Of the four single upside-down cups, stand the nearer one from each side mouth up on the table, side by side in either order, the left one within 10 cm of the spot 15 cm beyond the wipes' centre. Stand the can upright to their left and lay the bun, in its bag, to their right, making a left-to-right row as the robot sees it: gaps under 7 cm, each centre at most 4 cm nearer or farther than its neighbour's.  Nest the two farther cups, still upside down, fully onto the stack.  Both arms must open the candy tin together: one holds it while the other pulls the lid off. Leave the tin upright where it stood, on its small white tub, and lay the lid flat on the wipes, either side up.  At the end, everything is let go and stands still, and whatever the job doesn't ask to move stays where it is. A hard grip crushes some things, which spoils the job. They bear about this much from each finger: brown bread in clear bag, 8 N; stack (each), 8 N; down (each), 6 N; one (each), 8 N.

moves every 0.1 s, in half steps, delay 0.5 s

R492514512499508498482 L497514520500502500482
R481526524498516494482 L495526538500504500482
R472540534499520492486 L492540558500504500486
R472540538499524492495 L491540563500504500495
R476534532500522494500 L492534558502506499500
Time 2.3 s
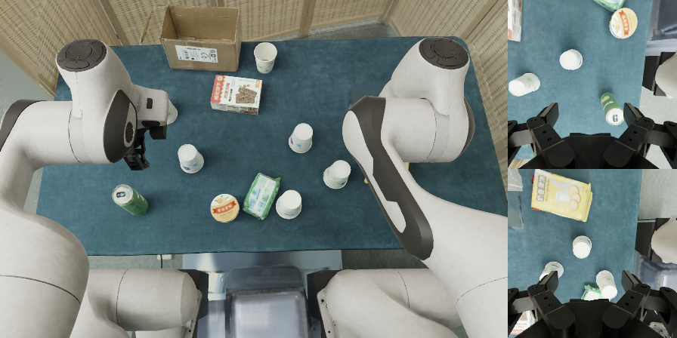C572 R564692325498600496498496400083e565603212 L438692327500600497502497400083e439603214

R474534533497520493500 L491536557
R473538536497522493500 L491538557502504499500
R472540538499524492500 L491540561500506500500
R484526527500516494500 L494526543
R486524525500514494500 L494524543500504500500
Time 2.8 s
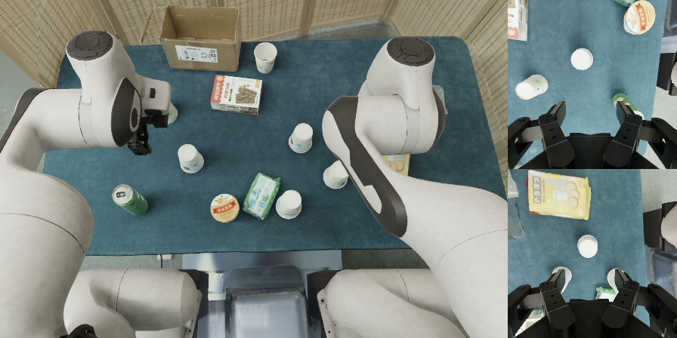C572 R559700332503600495481495402066e563600221 L437701339500600498499498400067e439599227

R481528529500520494500 L495528549503506501500
R472542538497522493500 L493542562
R481530529498514494500 L495534544
R484524527500516494500 L496526542500504500500
R481526529499522492500 L494526547502506499500
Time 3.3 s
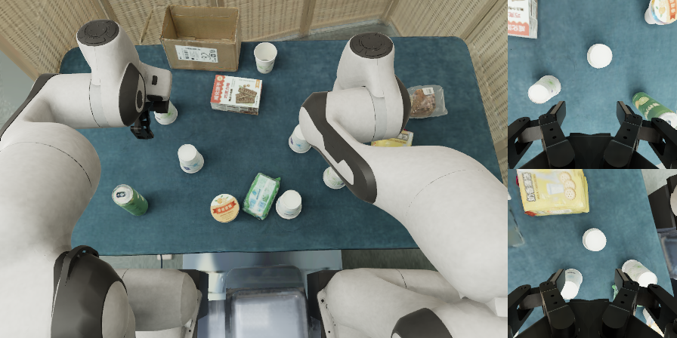C572 R553708339507599493463496407066e560597236 L435709351500600498495498400067e439597245

R471542536497522491500 L491542563501506497500
R481532530498514494500 L495536544
R485530529500512496500 L498530539
R480536527500514494500 L497528537502502499500
R471550532498512494500 L496542546
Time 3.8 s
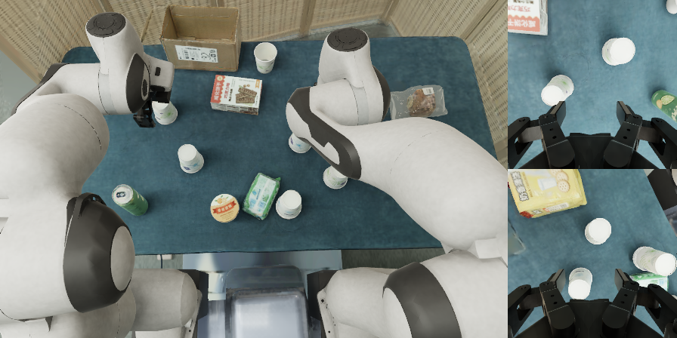C572 R547716345512599490446498416066e560597249 L433717363499600499491499400067e439598259

R480542531499510496500 L495540538500502500500
R489524521501506497500 L497524527
R490518512 L498516518
R489524511 L497522516
R494524513 L499522513
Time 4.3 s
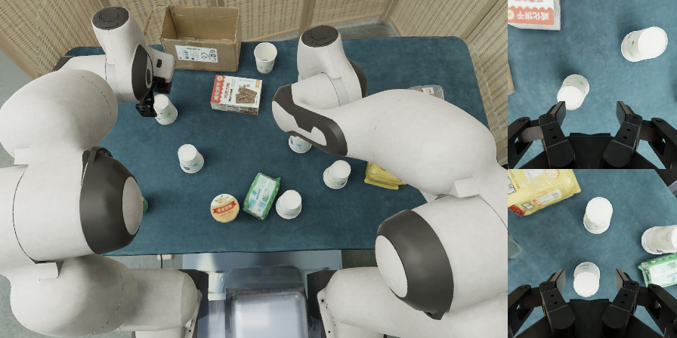C572 R540727353515598486435499424066e560599263 L432728375500600500489500401067e439601273

R496516512 L499514513
R496512508 L500510511
R495512508 L500512511
R495514508 L500514511
R495514508 L500512511
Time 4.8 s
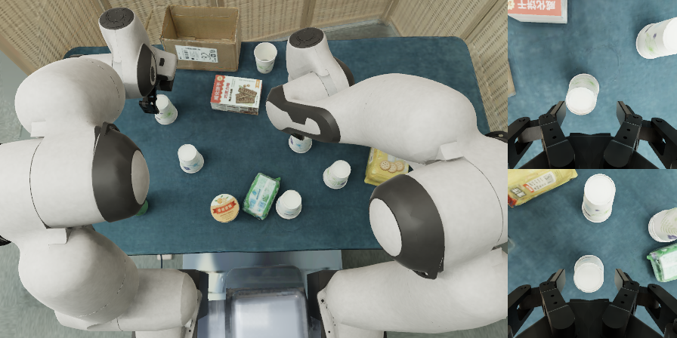C572 R538733356515598486433499426067e560602273 L431734379500600500489500401067e439605281

R498510505 L500506506
R500504504 L501504502
hold
hold
hold
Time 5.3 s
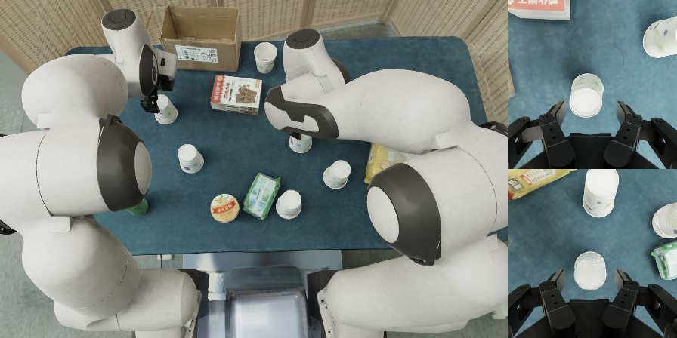C572 R537736358515598486433499426067e560603276 L431736381500600500489500401067e439606284

hold
R498506501 L499506503
R498512501 L498512505
R498514501 L498514507
R498514501 L500514506
R498514501 L500512506
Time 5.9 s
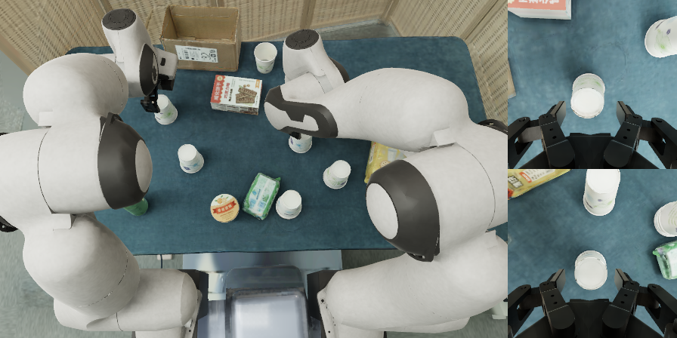C572 R537737358515598486433500426067e560604278 L431737382500600500488500401067e439607285

R496514501 L498512505
R498514501500502500491 L498512505500502500491
R501514502500502500491 L499514503500502500491
R501512502502500499494 L501512502500500500494
R499514503 L501514502
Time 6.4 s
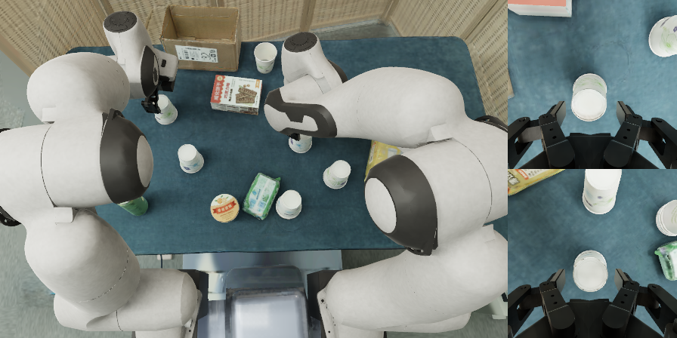C572 R536739358515598486433500426067e560605280 L430740382500600500488500401067e439608287

R499514498 L501512502
R500514500 L501512502
R500514500 L501512502
R500514500 L501514502
R500512500 L501512502
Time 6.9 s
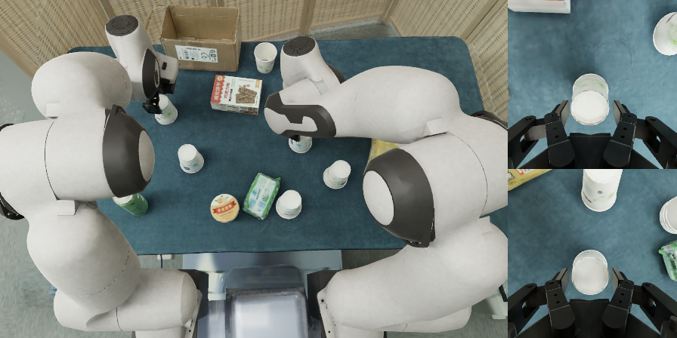C572 R536743359516598486433500426057e560606282 L430743383500600500488500401058e439610290

R501512502 L501512502
R501514502 L501512502
R500514500 L501512502
R500514500 L501514502
R498512501 L501514502
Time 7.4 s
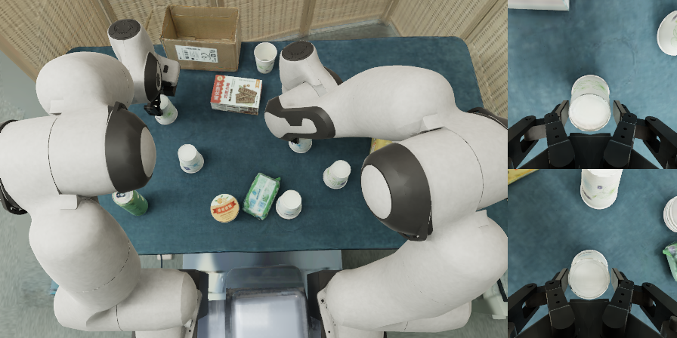C572 R536747358516598486433500426057e560607284 L430747383500600500488500401058e439611292

R498512501 L499512503
R500508500 L499506503
R500508500
R500508500
R500506500
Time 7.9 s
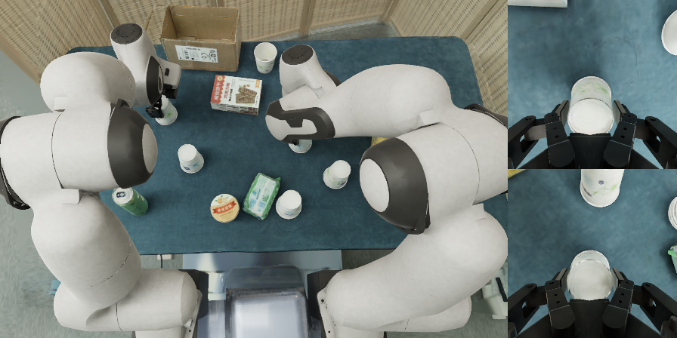C572 R536749358516598486433500426057e560608286 L430750383500600500488500401058e439612293

R500506500
R500506500
R500506500
R500506500
R500484500 L500484500
R500462500 L500466500
R500426500 L501438497
R499406496 L500422496
R498400488 L499416496
R497400480 L499418496
R491416452 L500424496
R485430425 L500430494
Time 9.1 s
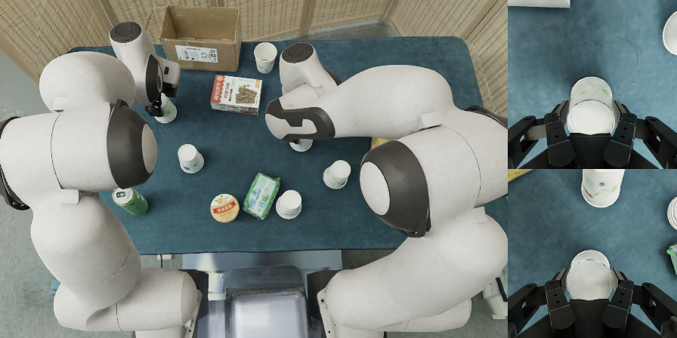C572 R536740359516598487433501426057e559605279 L430742384500600500488500401058e438610290

R482466413 L500462496
R485486425 L499488496
R488498440 L499504496
R492498460
R492494467 L499496498
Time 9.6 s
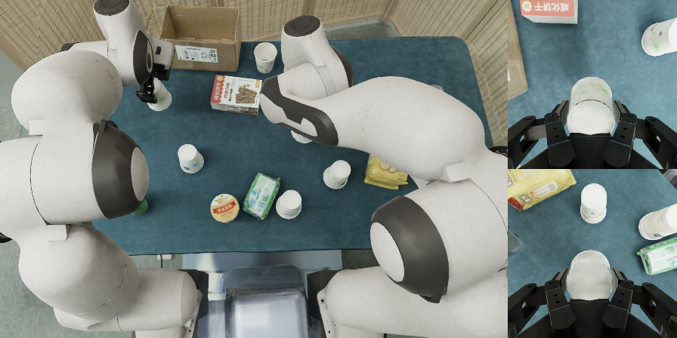C572 R534719351516598486433501426057e558599263 L430725384500600500488500401058e438605281

R493496469 L499496498
R494498466
R494498472
R496498478
R497498482
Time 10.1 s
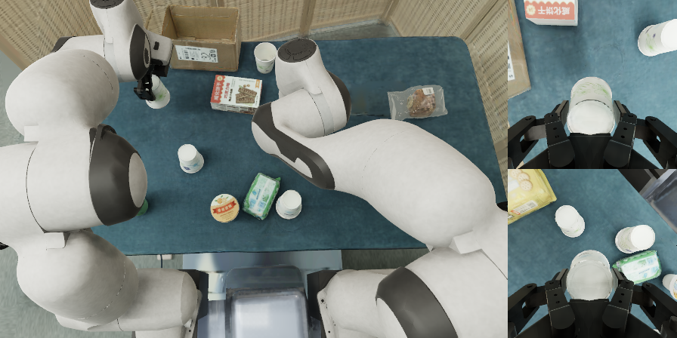C572 R531717337516598487433501426057e557597247 L430723384500600500488500401058e438604279

R498498484
R497498482
R496498482
R497498486
R499498492
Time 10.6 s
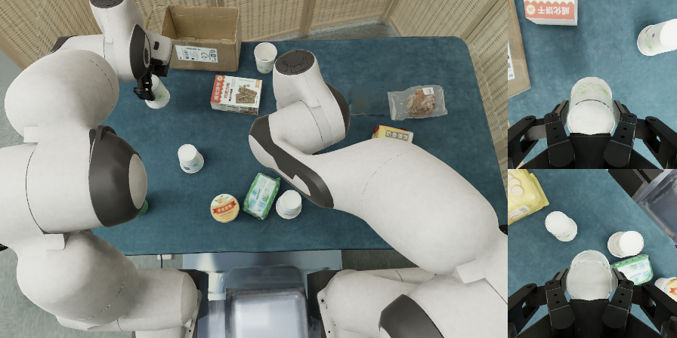C572 R530717331516598486433500426057e558597241 L430723383500600500488500401058e438604279

R500500496
hold
hold
hold
hold
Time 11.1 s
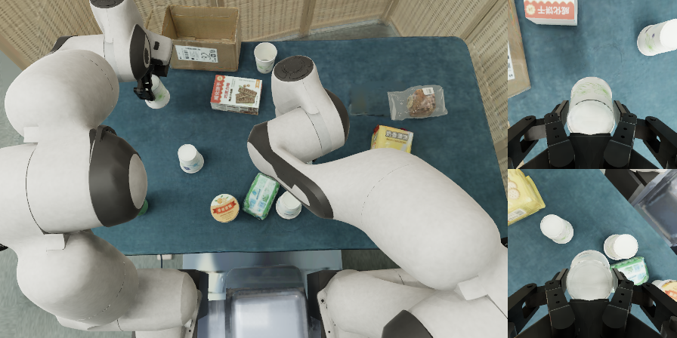C572 R529716328516598487433501426057e558597238 L430723383500600500488500401058e439604279

hold
hold
hold
hold
R494502479
R490502457
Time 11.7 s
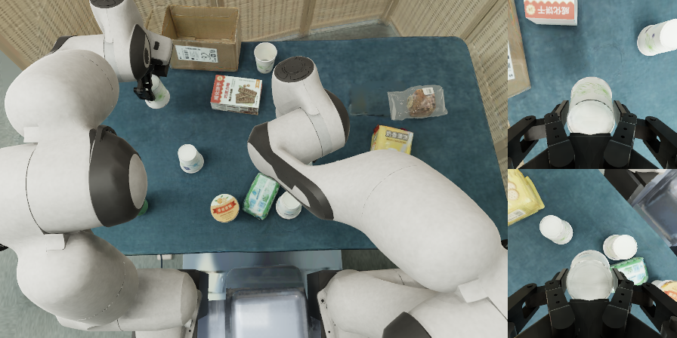C572 R529716328516598486433500426057e558597236 L430723383500600500488500401058e439604279

R484502433
R484502429
R484508429
R486512433
R488532457
R493548481
R498562501
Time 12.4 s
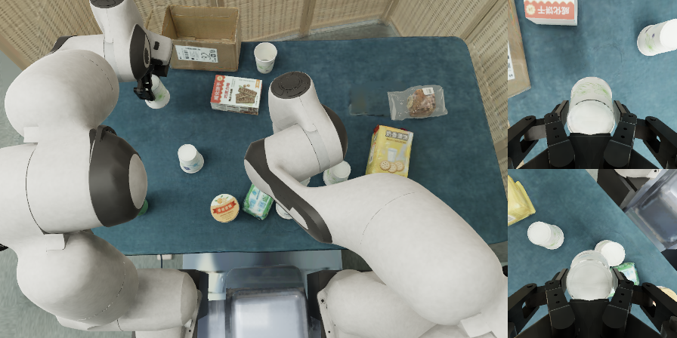C572 R527717314516598486433500426057e559598228 L430723383500600500488500401058e439604279

R500564504
R498560505
R499560503
R499552503
R499544503
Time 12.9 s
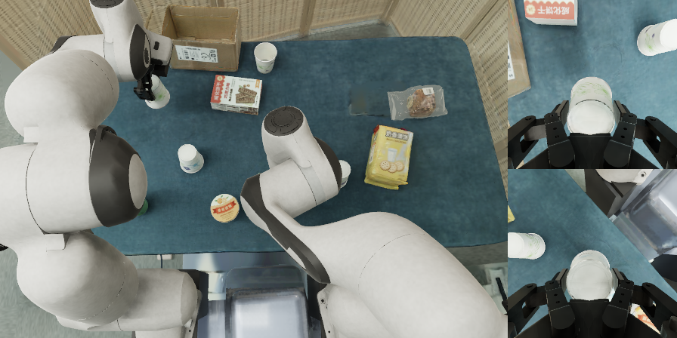C572 R525726306515598486433500426057e559599225 L430723383500600500488500401058e439604279

R499530503
R499524503
R499512503
R499506503
R499500503500500500516
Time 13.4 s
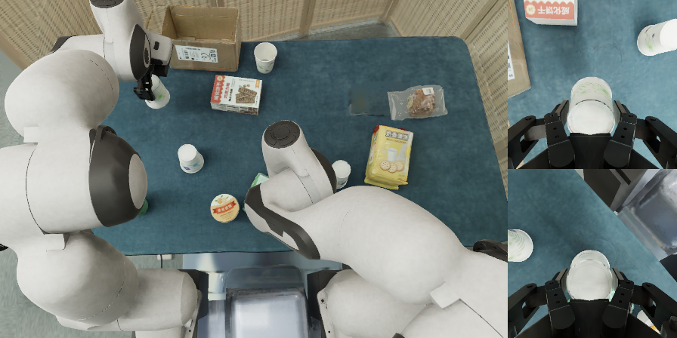C572 R525740306515598486433500426057e556597238 L430723383500600500488500401058e439604279

R499500503500500500516
R499500503500500500512 L520498484
L539496468
R498484501 L555494454
R500470500 L555494454
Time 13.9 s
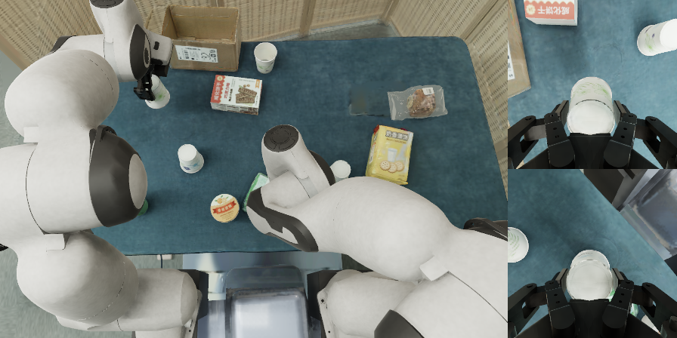C572 R525743307515598486433500426061e555597242 L430723383500600500488500401058e439603278

R499458498 L549496458
R502450499 L550496458
R504446500 L554494456
R506438504498498501500 L555494454
R504458499 L538496469
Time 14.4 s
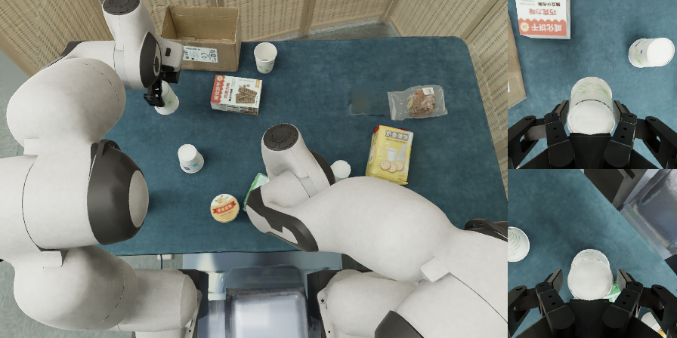C572 R525740307516598486433500426073e556597239 L440722376500600499488499401058e440601272

R522476513499494503500 L536498470
R542486527500490504500 L542498465
R556480541501490504500 L559496452
R535484525501492502500 L541494466
R532494522500492500500 L534496470
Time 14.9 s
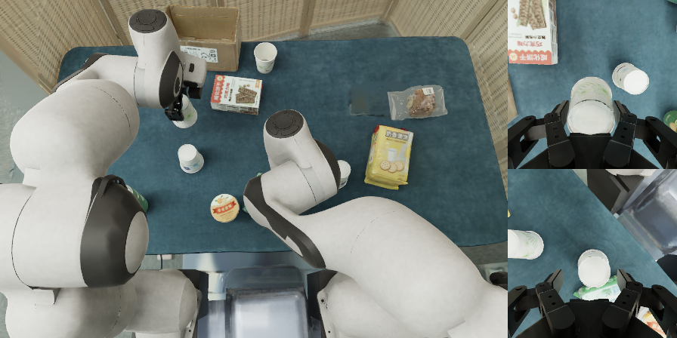C572 R526727308516598487433501425073e558598228 L453720365500600499488499401058e442598263

R543498531501488502500 L542498465
R559500544501488504500 L561496452
R539502530501492502500 L542494465
R534500528501492502500 L533496468
R542498533501488502500 L542498465
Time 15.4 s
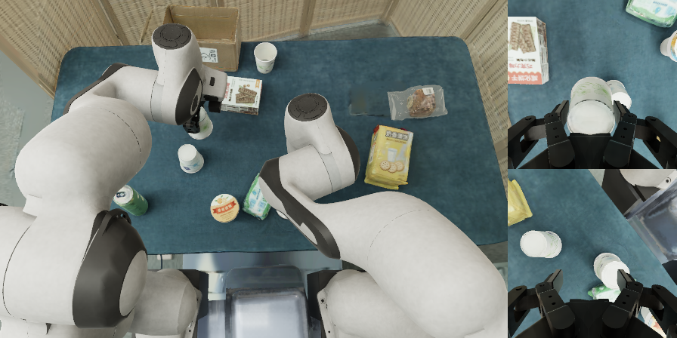C572 R535724315515598488440499420073e559598227 L463719357499600500488500401058e443597255

R561498543501488504500 L561496452
R540502532499492503500 L542494465
R532502529501492502500 L533494468
R540498534501488502500 L542496463
R560498542501488504500 L560496450
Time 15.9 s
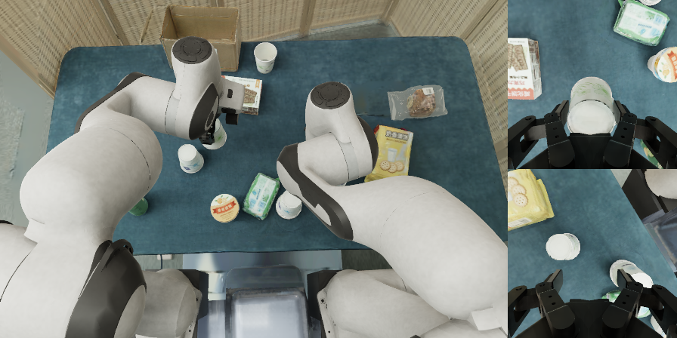C572 R548723324514599490448499415073e560598231 L476718347500600500488499401058e443597249

R541500530499492503500 L541496466
R534500528501492502500 L534496470
R540498534501488502500 L542496465
R559500544501488504500 L560494450
R542502531501492502500 L541496466
